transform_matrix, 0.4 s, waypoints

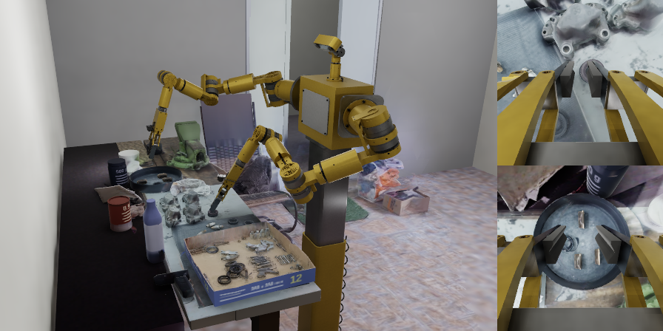R 667 -471 156, 31 0 -95, 1 -100 0, 43. L 480 -10 51, 46 -21 -86, -42 -91 0, 18. Camera 936 1678 869, -32 -88 -34, -94 34 0
right matrix: 0.950 0.008 0.313 0.667 0.009 -1.000 -0.001 -0.471 0.313 0.004 -0.950 0.156; gripper: 0.043
left matrix: 0.784 -0.422 0.456 0.480 -0.366 -0.907 -0.210 -0.010 0.502 -0.002 -0.865 0.051; gripper: 0.018

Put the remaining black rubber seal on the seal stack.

right gripper: 0.044
left matrix: 0.781 -0.422 0.460 0.479 -0.360 -0.906 -0.220 0.043 0.510 0.006 -0.860 0.099; gripper: 0.023
